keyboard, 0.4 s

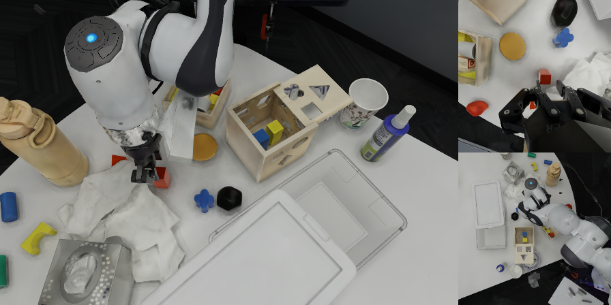R -153 610 273, 0 100 0, -5 0 -100, 44. Camera 704, 0 89 45, 100 0 0

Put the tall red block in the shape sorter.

> f39 s5 i1
